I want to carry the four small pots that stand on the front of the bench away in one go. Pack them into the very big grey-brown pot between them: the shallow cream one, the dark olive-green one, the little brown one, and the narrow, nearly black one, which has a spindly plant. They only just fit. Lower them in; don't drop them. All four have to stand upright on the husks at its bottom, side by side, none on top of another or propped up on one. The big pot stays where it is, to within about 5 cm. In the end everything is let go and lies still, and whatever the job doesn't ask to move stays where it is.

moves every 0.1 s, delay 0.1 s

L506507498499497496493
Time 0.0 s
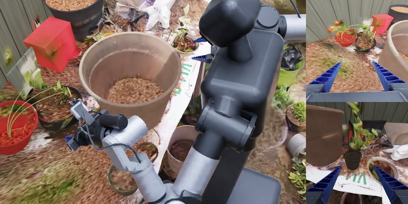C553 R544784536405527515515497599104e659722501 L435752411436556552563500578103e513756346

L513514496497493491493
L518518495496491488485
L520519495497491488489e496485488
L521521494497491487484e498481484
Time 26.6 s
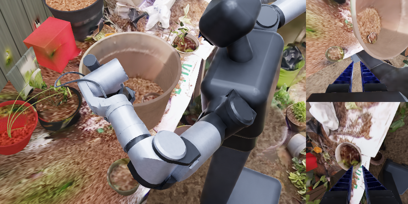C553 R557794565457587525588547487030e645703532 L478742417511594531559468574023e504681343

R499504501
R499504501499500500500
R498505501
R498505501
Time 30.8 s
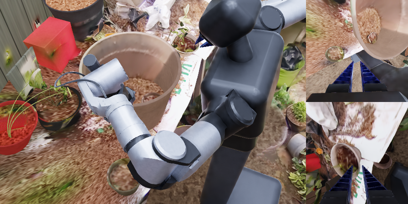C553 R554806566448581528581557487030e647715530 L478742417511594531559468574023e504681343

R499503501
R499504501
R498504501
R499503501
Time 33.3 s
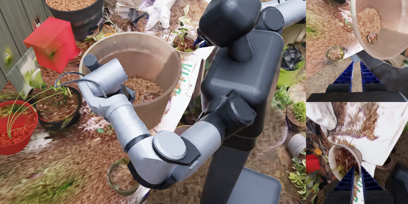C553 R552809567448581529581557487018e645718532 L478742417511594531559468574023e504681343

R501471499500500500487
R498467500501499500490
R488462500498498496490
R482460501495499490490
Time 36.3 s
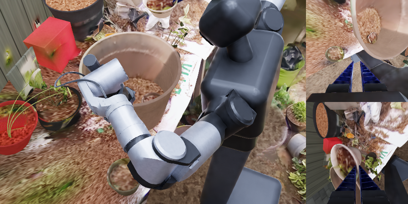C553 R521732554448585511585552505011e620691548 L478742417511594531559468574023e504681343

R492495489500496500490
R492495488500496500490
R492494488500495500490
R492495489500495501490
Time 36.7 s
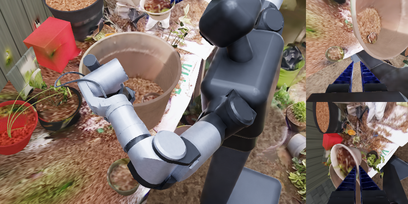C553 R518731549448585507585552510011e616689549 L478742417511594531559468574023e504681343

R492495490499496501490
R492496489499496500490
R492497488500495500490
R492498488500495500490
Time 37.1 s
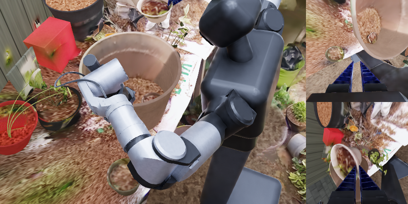C553 R515729545447585503584552516011e614687550 L478742417511594531559468574023e504681343

R492499487500496500490
R492499487500496500490
R493499487499495500490
R493499487499495500490
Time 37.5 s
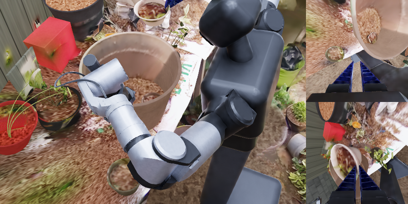C553 R512729539447585500583552522011e611685550 L478742417511594531559468574023e504681343

R493499490500496500490
R493499489500496500490
R493499488499496500490
R493499488499495500490
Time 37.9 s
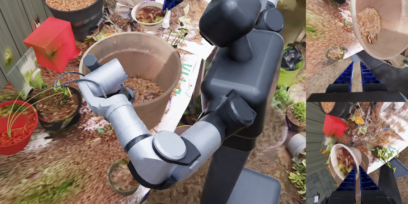C553 R510728534447585496581552527011e608684550 L478742417511594531559468574023e504681343

R493499489500495500490
R493499488500496500490
R492499487500496500490
R492500487499495500490
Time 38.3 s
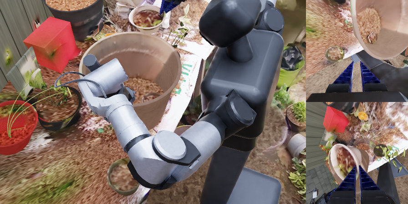C553 R507728529447585493579552533011e604682550 L478742417511594531559468574023e504681343

R494500489499495500490
R494500491500496500490
R493500489500496500490
R493500488499496500490
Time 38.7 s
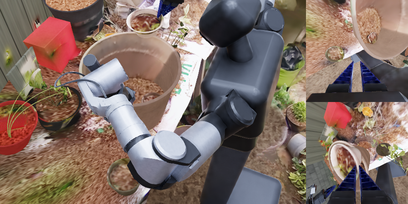C553 R504728524448585489576552539011e601680550 L478742417511594531559468574023e504681343

R493500488499496500490
R493500488499496500490
R493500488499495500490
R492500489500496500490
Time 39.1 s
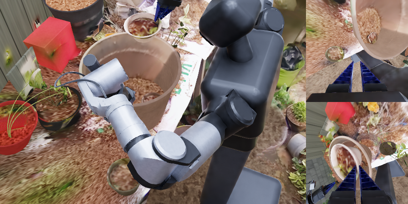C553 R502728518449584485573552544011e597679550 L478742417511594531559468574023e504681343

R493500490500497499490
R493500490500496499490
R493501489499495500490
R492502488499496500490
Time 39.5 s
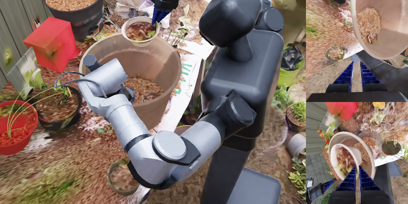C553 R499728513450585482570552550011e593677549 L478742417511594531559468574023e504681343

R493502488499496500490
R492501488499495500490
R492501489500495500490
R492501488500496500490
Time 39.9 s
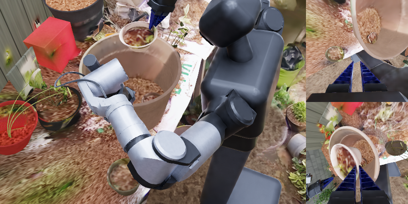C553 R496729508452585478566552555011e589676548 L478742417511594531559468574023e504681343

R494501491499497500490
R494502491499496500490
R493503490499496500490
R492504488499496500490
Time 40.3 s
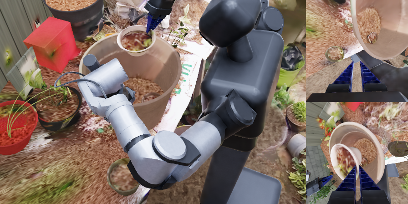C553 R494730504453585475562552559011e584675547 L478742417511594531559468574023e504681343

R492504489500496500490
R492504489500495500490
R492504489499495500490
R492504489499496500490
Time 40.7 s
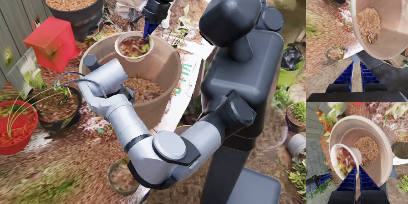C553 R491732499455585471557552564011e580675546 L478742417511594531559468574023e504681343

R494503491499497500490
R494504492499497500490
R493506492499496500490
R493507490499496500490
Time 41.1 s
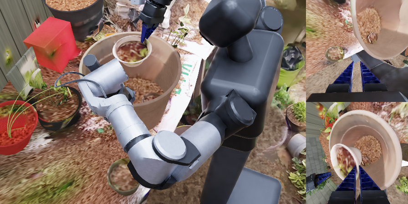C553 R489734496457585469554552566011e576675545 L478742417511594531559468574023e504681343

R493507490499496500490
R493507490500495500490
R492507490500496499490
R492507490499496499490
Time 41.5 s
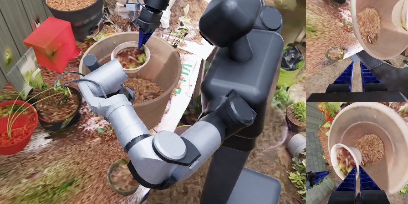C553 R486738491460585466548552571011e571675544 L478742417511594531559468574023e504681343

R494505492499497500490
R494507494499497500490
R493508493499496500490
R494510492499497500490
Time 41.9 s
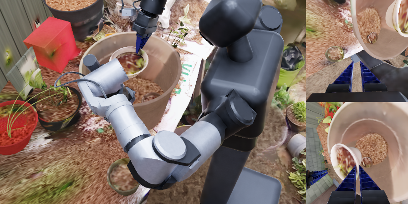C553 R483741487462585463544552574011e566676543 L478742417511594531559468574023e504681343

R493509492499497500490
R493510492500496500490
R493510492500496499490
R493510492499496500490
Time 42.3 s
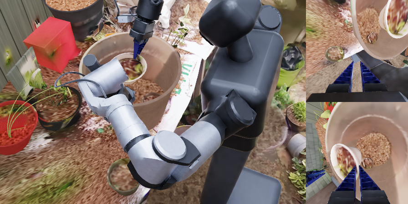C553 R481745484464585461539552576011e561678542 L478742417511594531559468574023e504681343

R496507495
R496508495499498499490
R495510494500497499490
R495512494500497499490
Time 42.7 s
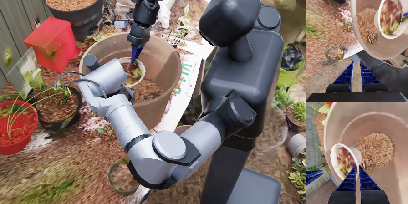C553 R479749481466585459535552578011e557680540 L478742417511594531559468574023e504681343

R494511495499497500490
R494511495499497500490
R494511494500497500490
R494511493500496500490
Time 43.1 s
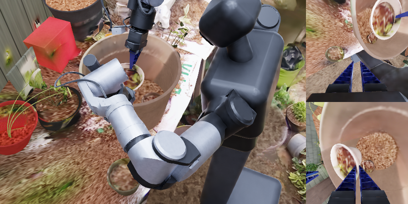C553 R477754479469585457531552580011e553683539 L478742417511594531559468574023e504681343

R496508496
R497509498
R496511498499499500490
R497515499499498499490
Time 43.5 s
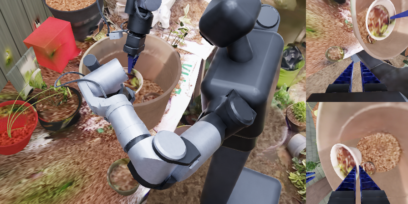C553 R475758477470584456527552581011e550685538 L478742417511594531559468574023e504681343

R497515499500499499490
R497514497500499499490
R498514498500498500490
R498510500
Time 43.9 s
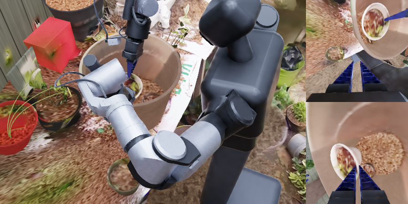C553 R474763476472585455525552582011e548688537 L478742417511594531559468574023e504681343

R499510501
R499513501
R501515502
R501514501
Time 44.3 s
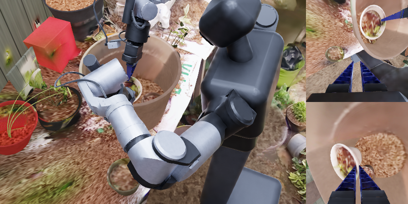C553 R474768476471584455524552582011e547690537 L478742417511594531559468574023e504681343

R501512500
R501511500
R501509501
R501509501
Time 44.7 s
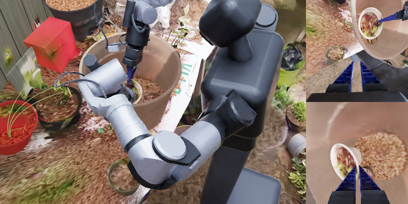C553 R474772476471584455524552582011e546692537 L478742417511594531559468574023e504681343

R501509501
R501508500
R501507501
R501507500
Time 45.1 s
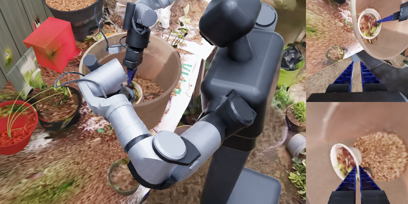C553 R474775476471584455524552582011e546694537 L478742417511594531559468574023e504681343

R501507501
R501506501
R501506501
R501506500
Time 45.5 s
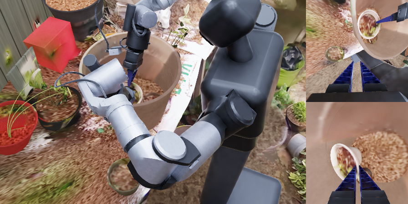C553 R474777476471584455524552582011e545695537 L478742417511594531559468574023e504681343

R501506500
R501506501
R501506501
R500506501
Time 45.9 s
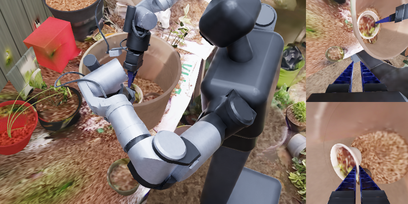C553 R474778476471584455524552582011e545695538 L478742417511594531559468574023e504681343

R500506501
R500506501
R501504501
hold
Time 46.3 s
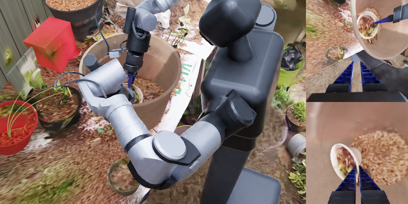C553 R474781476472584455524552582011e545697538 L478742417511594531559468574023e504681343

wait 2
R500503501
R500504501
R500505501
R500504501
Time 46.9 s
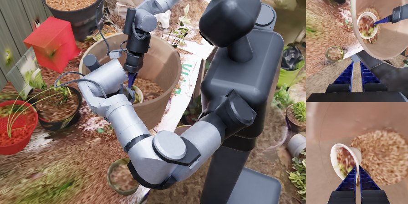C553 R474782477472584455524552582011e545697538 L478742417511594531559468574023e504681343

R500505501
R499505501499500500490
R500505501
R499503500
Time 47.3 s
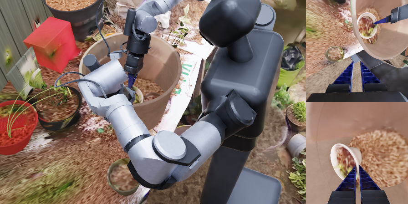C553 R474784477472584454524552582011e545698538 L478742417511594531559468574023e504681343

R499502499
R499503499
R500504500
R500504500
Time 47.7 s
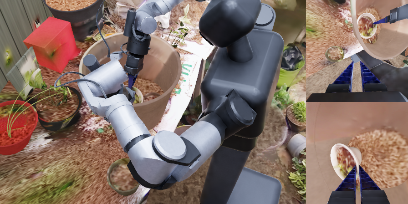C553 R474785477472584454524553581011e545699538 L478742417511594531559468574023e504681343

R499504500
R499505500
R500505501
R500505501
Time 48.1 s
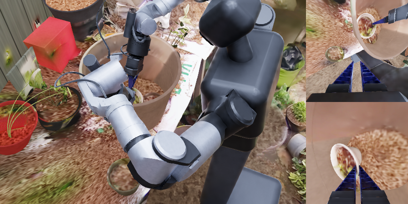C553 R474787477472584454524553581011e544700538 L478742417511594531559468574023e504681343

R500505500
R500505500
R500505500
R499504500
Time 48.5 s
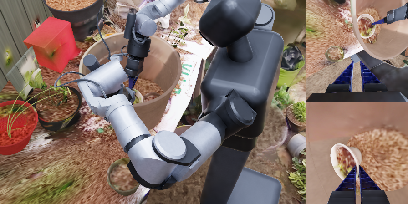C553 R474788477472584454524553581011e544701538 L478742417511594531559468574023e504681343

R501504499
R502503498e502504503
R504503497
R503501496
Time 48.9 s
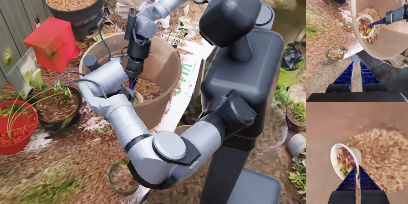C553 R474790477472584454524553582011e544702538 L478742417511594531559468574023e504681343

R503500496
R503501496
R503501498
R502502498
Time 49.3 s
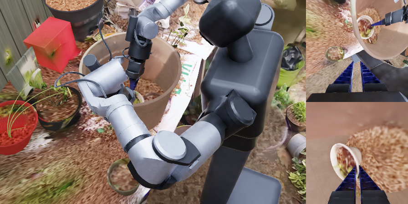C553 R475790476471584454524553581011e544703538 L478742417511594531559468574023e504681343

R502504498
R501504498
R502505498
R502506498
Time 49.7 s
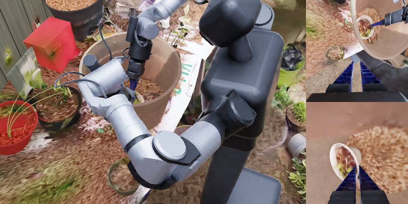C553 R475791476471584454524553581010e544703538 L478742417511594531559468574023e504681343

R502505498
R500500500500500500491
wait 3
R500501500500500500514
R500501500500500500513
R501501500500500500510
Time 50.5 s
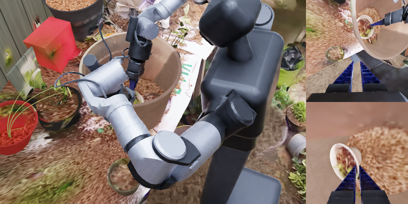C553 R475791476470584454524553581017e544703538 L478742417511594531559468574023e504681343

R502502501
R502502501
R502502501
R504491505
R506479508
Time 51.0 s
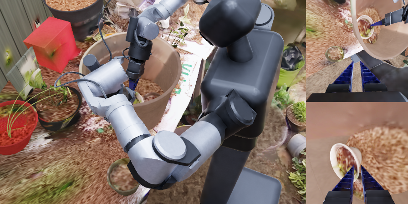C553 R475790477471584454524553581022e545702539 L478742417511594531559468574023e504681343

R505468509
R507465510
R508459513499499499500
R508454514498499499500
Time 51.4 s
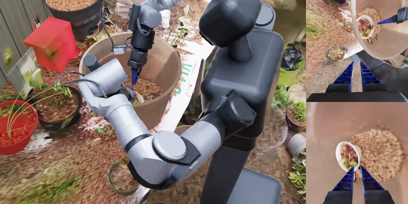C553 R479778481471584454525553581022e551696542 L478742417511594531559468574023e504681343

R507451516497499500500
R508450517
R508451519498500500500
R509451520
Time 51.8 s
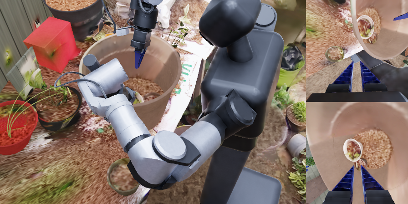C553 R483759488474583451524555580022e559690545 L478742417511594531559468574023e504681343

R515458526502499501500
R520463529504498503500
R516478522504499503500
R510492512503500502500
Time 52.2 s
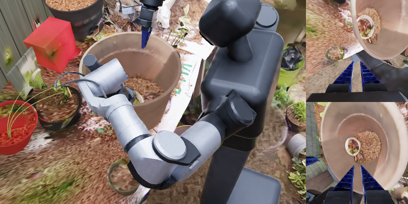C553 R489744498473584453522553582022e567684547 L478742417511594531559468574023e504681343

R509498509503499501500
R509497511504499501500
R509497511504499502500
R509497511503499502500
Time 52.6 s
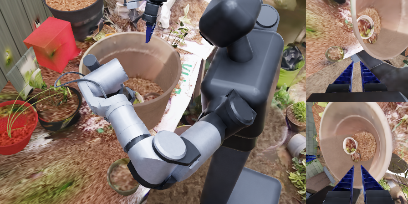C553 R493741504471586457520549585022e572683549 L478742417511594531559468574023e504681343

R510497511503499502500
R506498507
R506499506503499501500
R508501509504499502500
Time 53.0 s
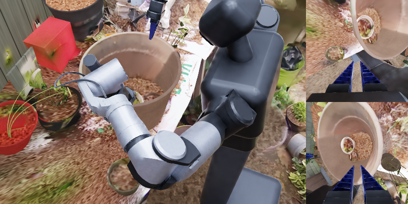C553 R497741508470587460519547587022e577682550 L478742417511594531559468574023e504681343

R510501510504499503500
R509501510504499503500
R509501510504499502500
R509502510503499502500
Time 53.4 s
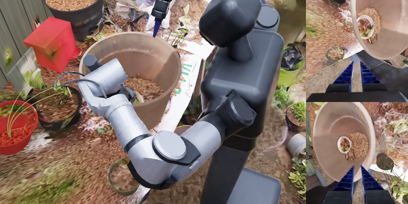C553 R500741512467588465516542589022e582682551 L478742417511594531559468574023e504681343

R509502510503499502500
R506502507503500502500
R506501506503500502500
R506501506502499502500
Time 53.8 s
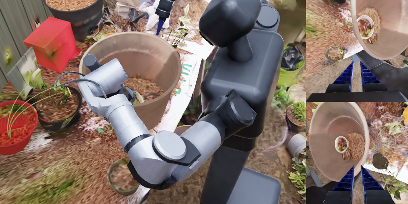C553 R503742516465588468514538591022e587682551 L478742417511594531559468574023e504681343

R505501507502499502500
R505501506502499501500
R505501505502499501500
R505501505502500501500
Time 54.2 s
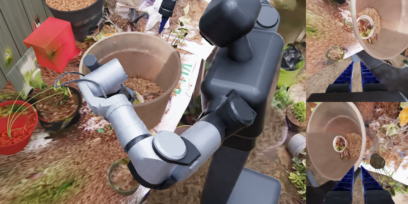C553 R506742519464588471512536592022e591683552 L478742417511594531559468574023e504681343

R504501504502500502500
R503501504
R503501503
R503501503501499501500
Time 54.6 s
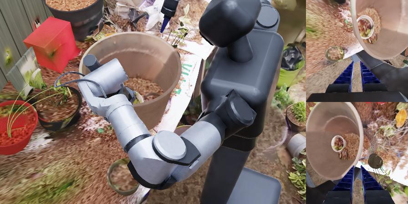C553 R507743521462588472512534593022e594683552 L478742417511594531559468574023e504681343

R503501503
R503501504502500501500
R503501504
R503500502
